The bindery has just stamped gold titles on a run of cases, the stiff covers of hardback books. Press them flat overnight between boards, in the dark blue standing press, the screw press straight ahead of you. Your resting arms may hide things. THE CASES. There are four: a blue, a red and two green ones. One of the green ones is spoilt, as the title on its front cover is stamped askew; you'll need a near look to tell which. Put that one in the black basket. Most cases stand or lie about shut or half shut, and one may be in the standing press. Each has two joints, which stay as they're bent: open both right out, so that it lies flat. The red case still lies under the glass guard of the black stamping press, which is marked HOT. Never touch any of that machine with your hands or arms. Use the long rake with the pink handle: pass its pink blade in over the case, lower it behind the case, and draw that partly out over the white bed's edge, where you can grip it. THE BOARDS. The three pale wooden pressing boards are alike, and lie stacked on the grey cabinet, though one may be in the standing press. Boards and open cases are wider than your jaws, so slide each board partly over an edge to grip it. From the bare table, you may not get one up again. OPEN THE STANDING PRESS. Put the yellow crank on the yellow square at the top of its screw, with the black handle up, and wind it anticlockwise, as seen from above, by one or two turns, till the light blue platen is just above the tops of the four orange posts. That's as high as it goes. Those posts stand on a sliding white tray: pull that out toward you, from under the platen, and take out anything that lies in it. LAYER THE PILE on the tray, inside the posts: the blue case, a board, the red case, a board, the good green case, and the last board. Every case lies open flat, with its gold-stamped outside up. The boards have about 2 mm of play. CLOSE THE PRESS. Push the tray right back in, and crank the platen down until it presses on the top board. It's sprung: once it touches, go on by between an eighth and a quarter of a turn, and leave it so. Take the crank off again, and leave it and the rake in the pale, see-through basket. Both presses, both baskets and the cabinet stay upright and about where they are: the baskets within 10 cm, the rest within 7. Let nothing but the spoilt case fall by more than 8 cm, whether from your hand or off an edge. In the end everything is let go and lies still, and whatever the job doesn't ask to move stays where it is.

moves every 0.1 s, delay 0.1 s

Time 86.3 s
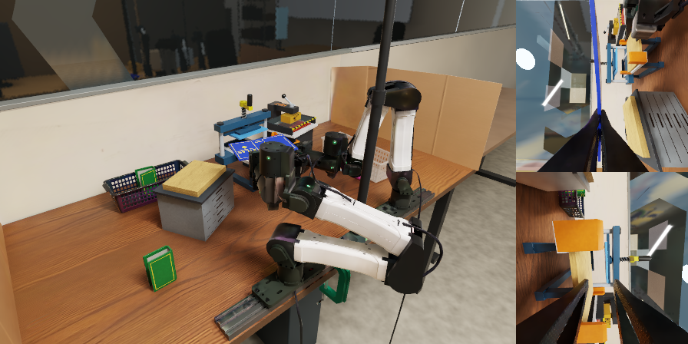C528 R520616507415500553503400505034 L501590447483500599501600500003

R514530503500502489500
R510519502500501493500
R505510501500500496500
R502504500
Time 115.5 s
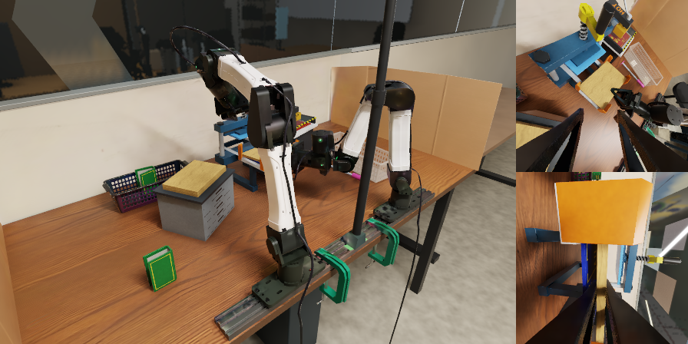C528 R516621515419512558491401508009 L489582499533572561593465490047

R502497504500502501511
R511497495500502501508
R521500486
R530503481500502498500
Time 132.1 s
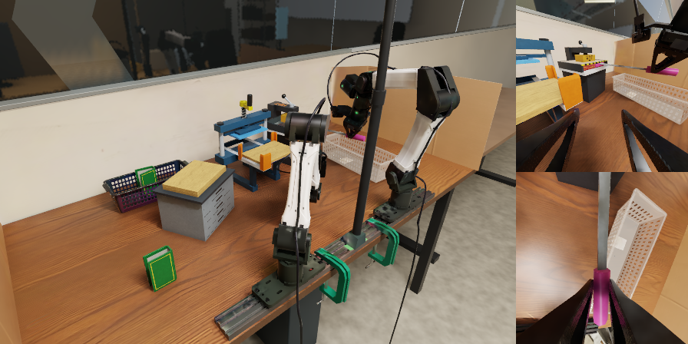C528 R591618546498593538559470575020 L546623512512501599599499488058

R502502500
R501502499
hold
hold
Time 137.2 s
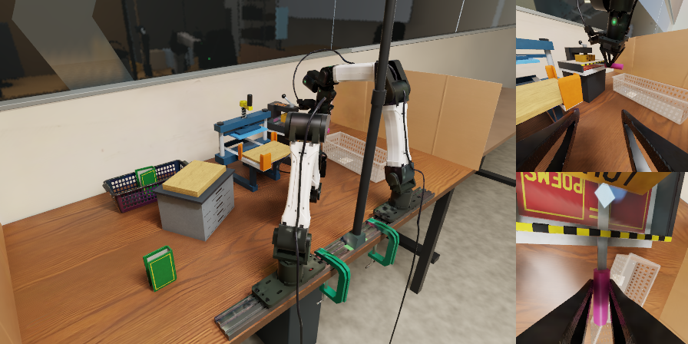C528 R562618569496593536559473576020 L546623512512501599599499488058

R503501499
R502501500
R502501500
hold
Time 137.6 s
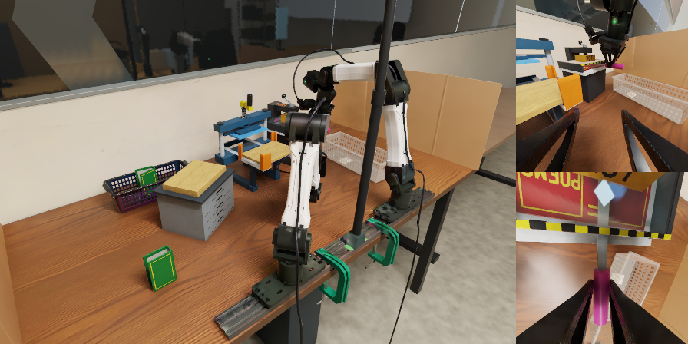C528 R562618569497593536559473576020 L546623512512501599599499488058

hold
hold
R499503502502500501490
R499506505503500502490
R499510502
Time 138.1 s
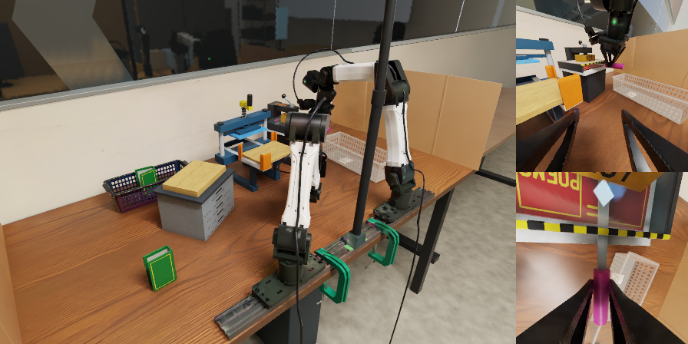C528 R562618570497593537560472575020 L546623512512501599599499488058

R501513498500500502490
R508511491
R513507486
R518501483
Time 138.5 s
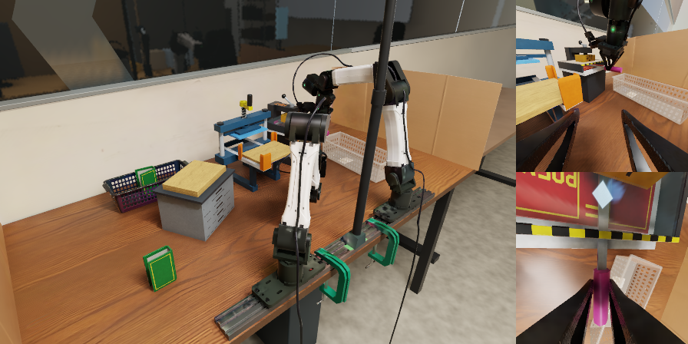C528 R562621570497592538560471575020 L546623512512501599599499488058

R522499480
R523499481498499501490
R525499482
R519499487
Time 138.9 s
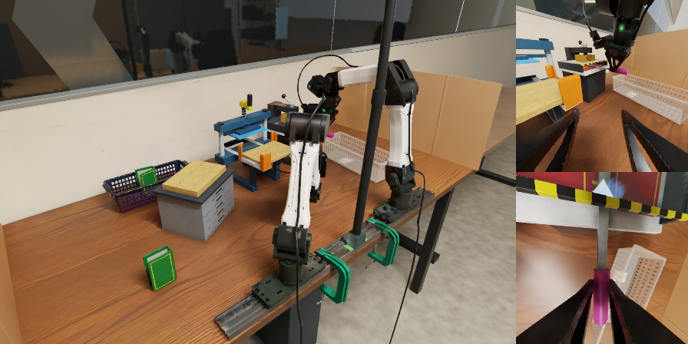C528 R566622565496593537560472575020 L546623512512501599599499488058

R518499487499499500490
R518500487
R519500486
R516500489
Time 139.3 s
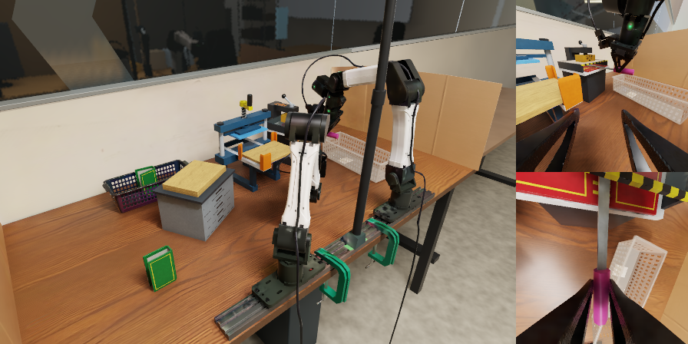C528 R570621562497593537560472575020 L546623512512501599599499488058

R514500490499499500490
R513501490
R515501490
R516501489
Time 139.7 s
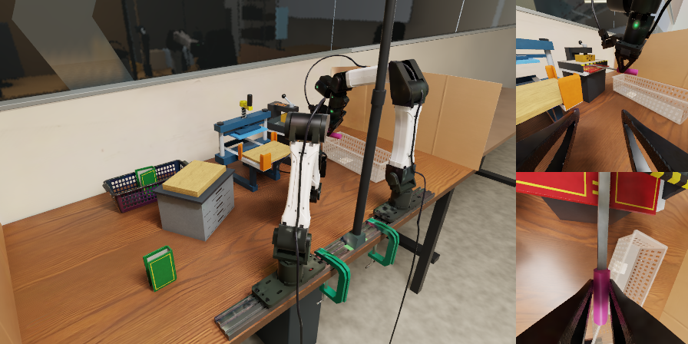C528 R573621560497593537560472575020 L546623512512501599599499488058

R515501490
R513501491
R510501492
R508501493
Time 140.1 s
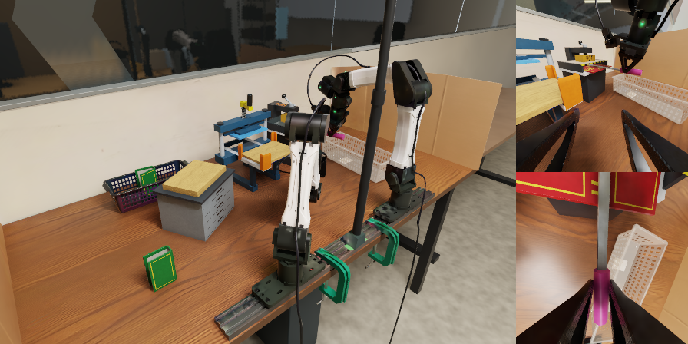C528 R575621559498593537560472575020 L546623512512501599599499488058

R508501494
R507501494
R507501494
R505501496
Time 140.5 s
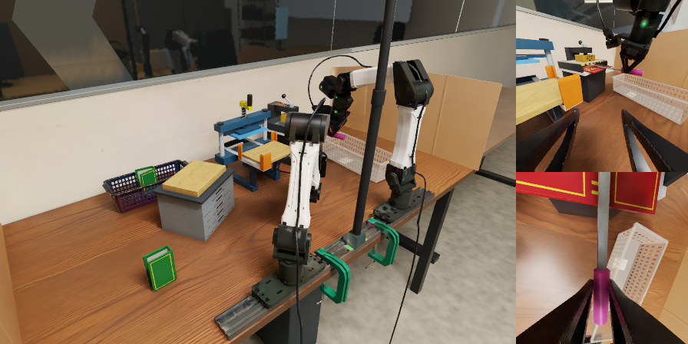C528 R576621558497593537560472575020 L546623512512501599599499488058

R503501498
R501501499
hold
hold
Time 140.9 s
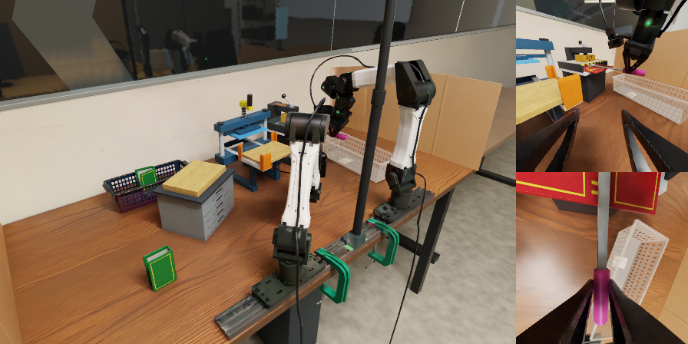C528 R577621557497593536560472575020 L546623512512501599599499488058

hold
R497498505502500500490
R494496509505500502490
R493495511505500503490
R494496509504500502490
R496497505
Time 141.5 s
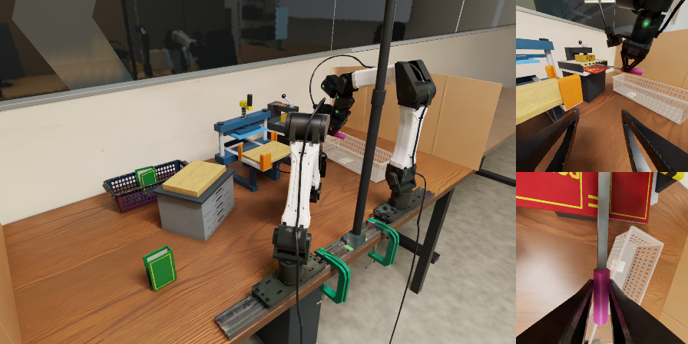C528 R576620560495592540560471575020 L546623512512501599599499488058

R497498504
R497498504
R497498504
R497498503
R497498503
R497498502
R496499501500500502490
R500499499
R503498496
R504498497
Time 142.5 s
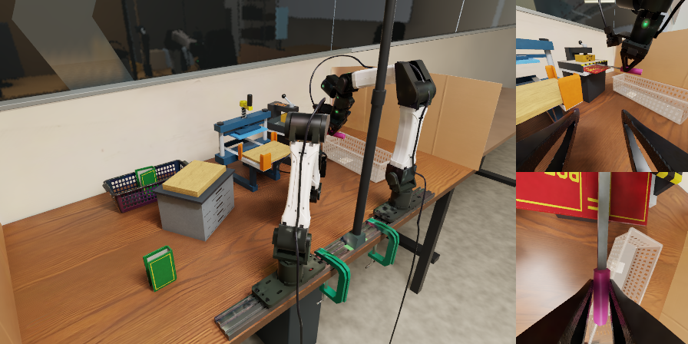C528 R576620560495591541560470575020 L546623512512501599599499488058

R506496495
R507496495501501500490
R508496494
R509495494
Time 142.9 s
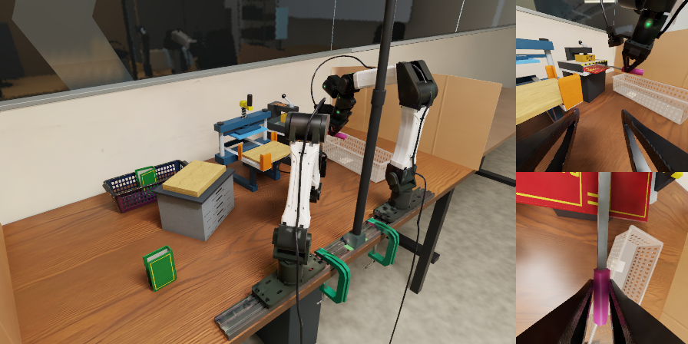C528 R577620559494591541560471575020 L546623512512501599599499488058

R509495495
R508494496
R506495497
R504495498
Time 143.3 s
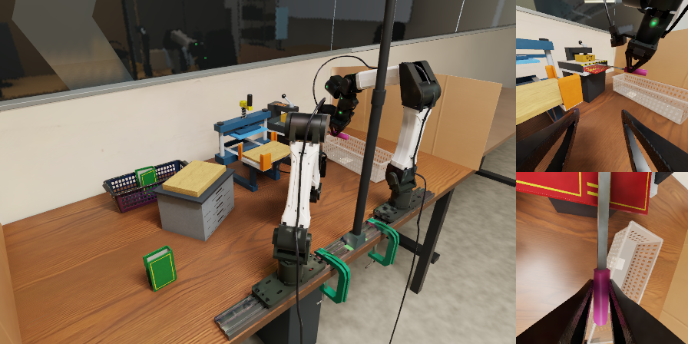C528 R579620558495591541560470574020 L546623512512501599599499488058

R503495498
R503495498
R503495498
R503495499
R502495500
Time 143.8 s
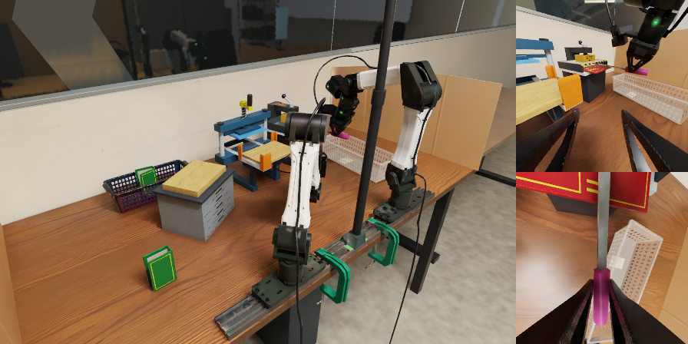C528 R579620557495591541560470574020 L546623512512501599599499488058

R501496500
R500497501
R499497501
R499497501
R499497501
R499498501
R499498501
R499498501
R499498501
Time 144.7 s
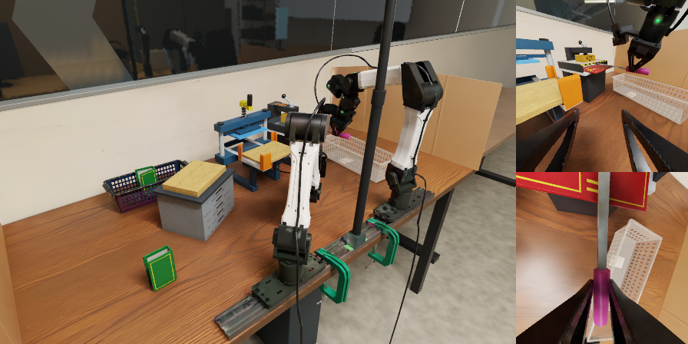C528 R580619557494591541560470574020 L546623512512501599599499488058

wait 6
R502500496499500500490
R505500491498499501490
R509500488
R513501486
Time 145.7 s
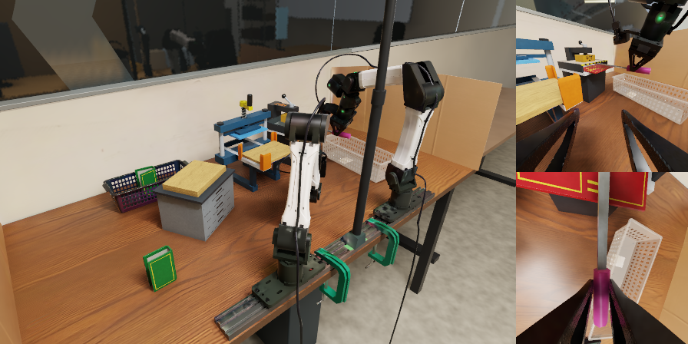C528 R580618556493591541561471574021 L546623512512501599599499488058

R517505484498499499490
R519508482497498498490
R520509481497497497490
R520511481496497497490
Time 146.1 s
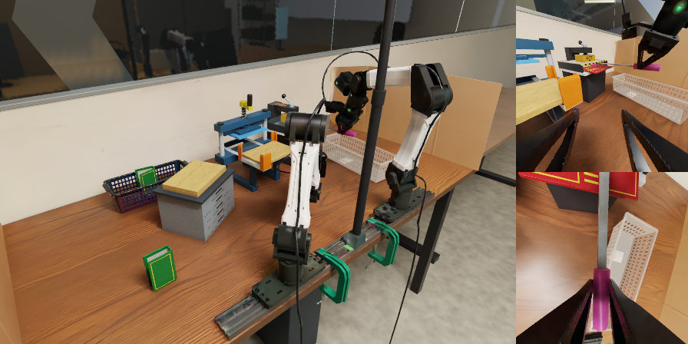C528 R585616552492590543563471572021 L546623512512501599599499488058

R521512479495496497490
R522513477495496497490
R526511473495496497490
R528510470494495497490
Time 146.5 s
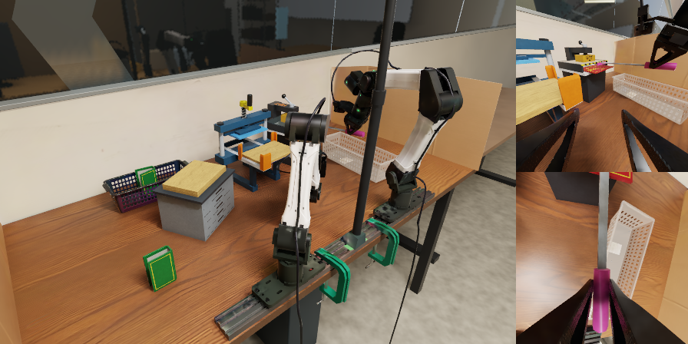C528 R592614547492589545564470571021 L546623512512501599599499488058

R531511466492494496490
R530511466492493497490
R530510473491495499490
R531509481491497501490
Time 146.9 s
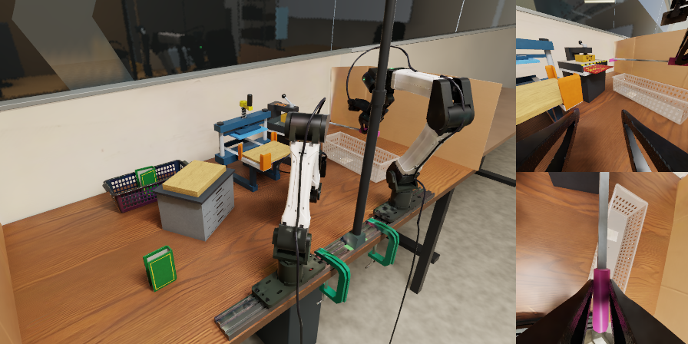C528 R604610539493589545566470569021 L546623512512501599599499488058

R522516499487501505490
R513518515484504508490
R506519528483506511490
R505519533483509512490
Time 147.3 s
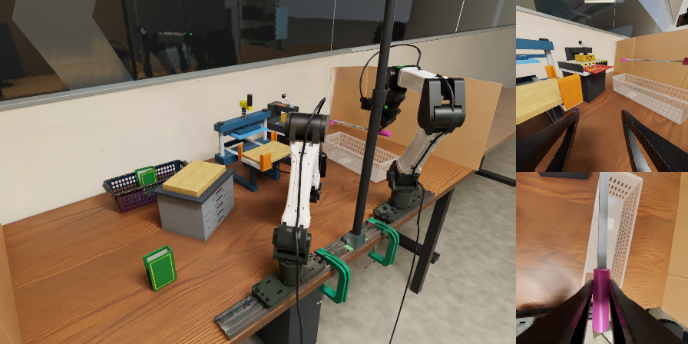C528 R613611540493592539574479564020 L546623512512501599599499488058

R505520530486510511490
R504522526489509509490
R504522520490508507490
R501518514492505505490
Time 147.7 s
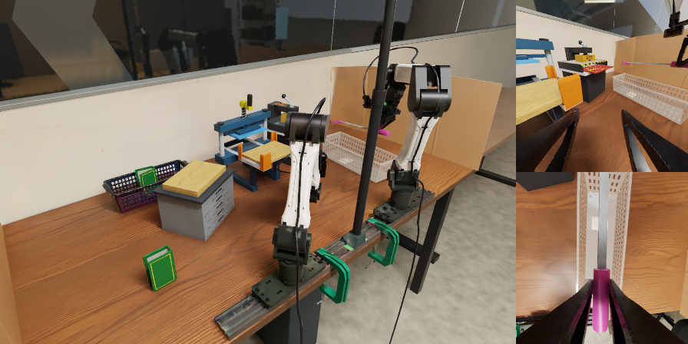C528 R617615550488595530583493555020 L546623512512501599599499488058

R499520507493502504490
R497522502494499503490
R497525498494498502490
R497529494492497502490
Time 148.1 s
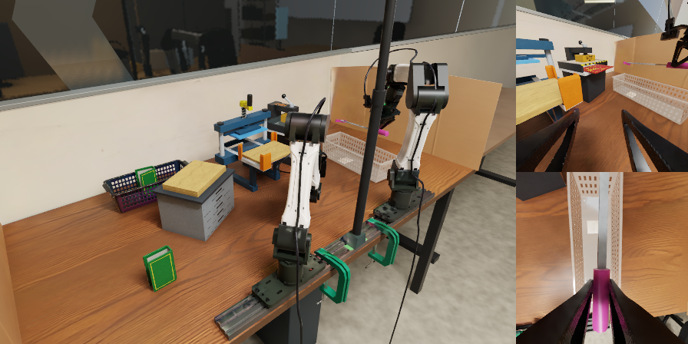C528 R618616554488594531586494550020 L546623512512501599599499488058

R497532491490497502490
R497532490490497502490
R497533490490497502490
R496534489490497502490
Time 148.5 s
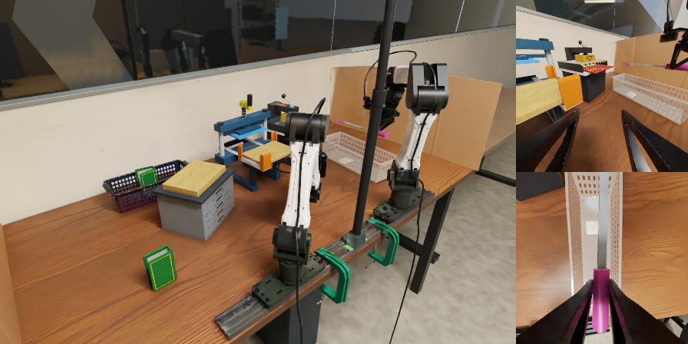C528 R618618554488594531586495550020 L546623512512501599599499488058

R497530490490497502490
R497527490490497502490
R497525491491497502490
R497524491491497502490
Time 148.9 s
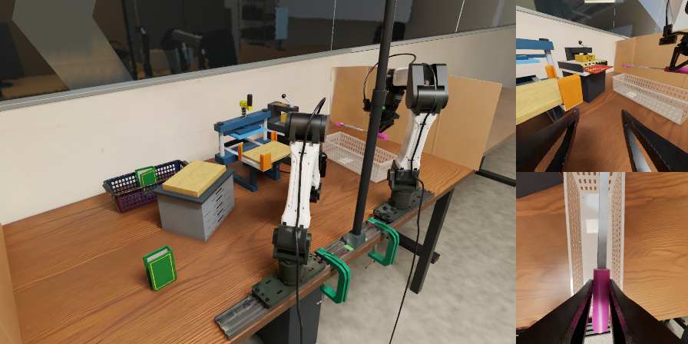C528 R618620554487594531586495550020 L546623512512501599599499488058

R497525491491497502490
R497519493493497501490
R498511495496497501490
R498504498
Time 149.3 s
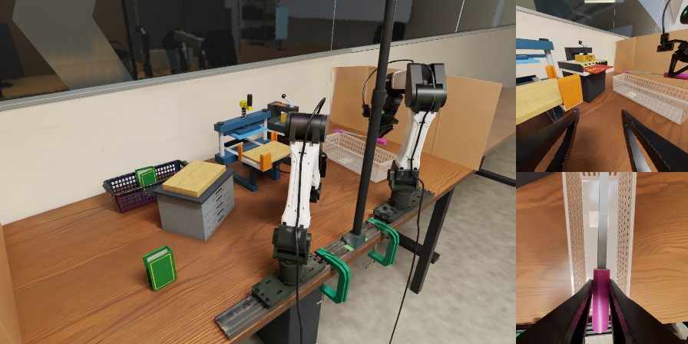C528 R617625552486596524586500551020 L546623512512501599599499488058

R499502499
hold
hold
hold
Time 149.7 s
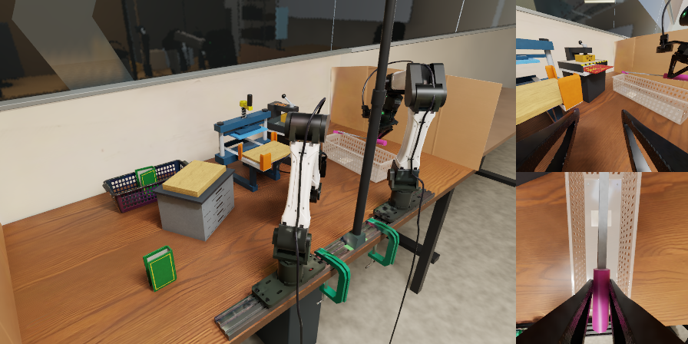C528 R617625552485596523585501553020 L546623512512501599599499488058

hold
R501510503502501499490
R501519507503501499490
R500526506
R499528502
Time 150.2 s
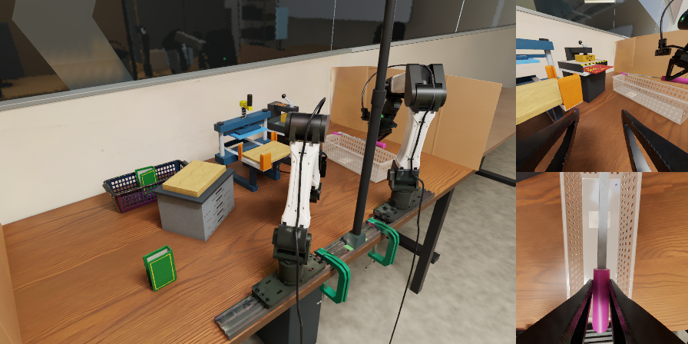C528 R617630553485595526585499553020 L546623512512501599599499488058

R499529500
R499529499
R499529500
R499529499
